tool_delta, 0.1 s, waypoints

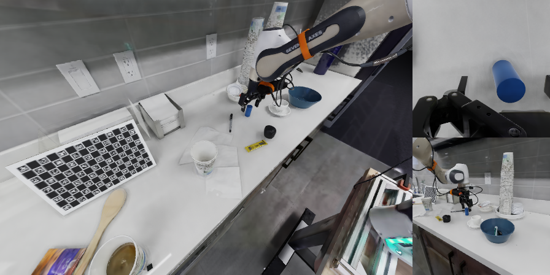R 235 452 623, 0 100 0, -88 0 -47, 88. Camera 495, 1 74 68, 100 -1 0

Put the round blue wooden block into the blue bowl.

R500501500500500500460
